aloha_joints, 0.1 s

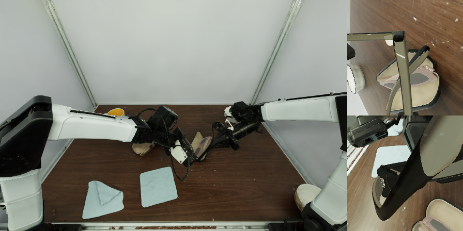R joints 20 103 65 -44 -61 -79, 264 -152 130, -23 84 -49, 97 24 -4, 0. L joints -54 114 78 -8 17 97, 274 -53 110, 17 -72 -68, -31 61 -73, 4. Camera -87 6 580, 77 0 -63, -1 -100 0
[-0.936, 1.994, 1.357, -0.146, 0.291, 1.695, 0.04, 0.343, 1.801, 1.136, -0.771, -1.064, -1.372, 0.00]

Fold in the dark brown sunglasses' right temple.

[-0.936, 1.994, 1.357, -0.146, 0.291, 1.695, 0.00, 0.337, 1.664, 0.991, -0.779, -1.074, -1.413, 0.01]
